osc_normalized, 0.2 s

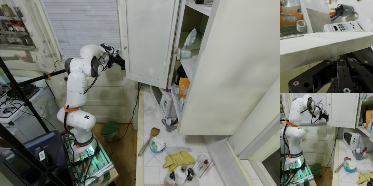R 558 228 421, 29 -87 -40, -6 40 -91, 0. Camera -10 -688 1025, 46 62 -63, 80 -60 0

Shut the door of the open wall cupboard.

[-0.108, -0.128, -0.001, 0.014, 0.003, -0.090, 1.00]
